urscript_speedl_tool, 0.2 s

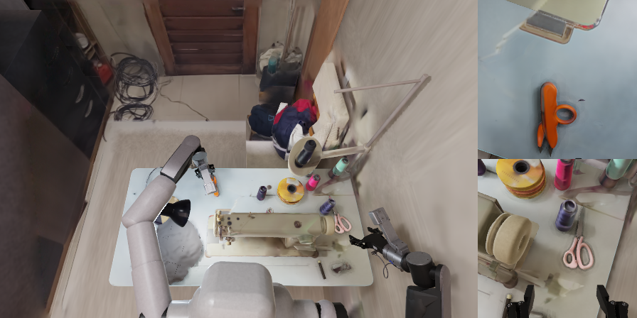R 453 982 225, -18 83 53, 93 -3 36, 70. L -139 1134 531, 6 100 5, -93 8 -35, 37. Camera 1215, 1 88 48, 100 -1 0

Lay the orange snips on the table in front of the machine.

speedl(in_tool([0.000, 0.000, 0.000, 0.00, 0.00, 0.00]), a=5) # right
rq_move(0) # right
speedl(in_tool([-0.017, -0.077, -0.012, -0.24, -0.22, 0.22]), a=5) # left
rq_move(125) # left
